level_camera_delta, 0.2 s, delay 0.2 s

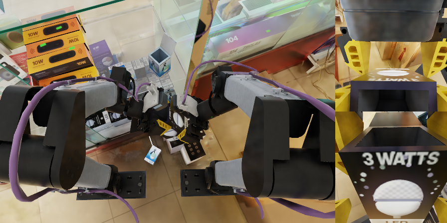R 51 584 181, -68 72 -13, 3 20 98, 93. L 8 561 193, 91 41 -10, -1 -22 -98, 71. Camera 1116, 1 94 35, 100 -1 0

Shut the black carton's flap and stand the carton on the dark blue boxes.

R488519502501500500495 L500500500500500500497
